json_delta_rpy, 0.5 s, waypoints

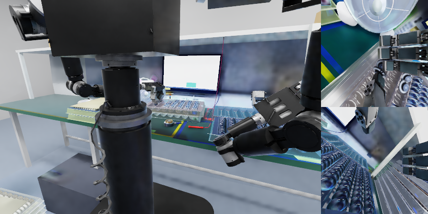R 344 -467 205, 94 -1 -35, 1 100 0, 114, tips -112 -40 144, -162 -174 130, -137 -196 130, -109 -214 123. L 620 198 66, 4 14 -99, 100 4 5, 7, tips -110 72 126, -93 91 115, -61 99 114, -41 120 109. Camera -409 -269 353, 88 38 -28, 39 -92 -1

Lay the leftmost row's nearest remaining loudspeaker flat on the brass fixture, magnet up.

{"right": {"position": {"x": 0.1, "y": 2.4, "z": 0.6}, "rotation": {"roll": 0.1, "pitch": 0.0, "yaw": 0.0}, "thumb": {"thumb_x": 0.2, "thumb_y": 0.0, "thumb_z": 0.0}, "index": {"index_x": 0.8, "index_y": 0.9, "index_z": 0.4}, "middle": {"middle_x": 0.2, "middle_y": 0.3, "middle_z": 0.2}, "ring": {"ring_x": 0.4, "ring_y": 0.5, "ring_z": 0.2}}, "left": {"position": {"x": 0.0, "y": 0.2, "z": 38.5}, "rotation": {"roll": 0.0, "pitch": -0.1, "yaw": -0.1}, "grip": 0.05, "thumb": {"thumb_x": -0.4, "thumb_y": -0.1, "thumb_z": 0.0}, "index": {"index_x": -0.3, "index_y": 0.3, "index_z": 0.1}, "middle": {"middle_x": -0.2, "middle_y": 0.2, "middle_z": 0.2}, "ring": {"ring_x": -0.4, "ring_y": 0.5, "ring_z": 0.3}}}
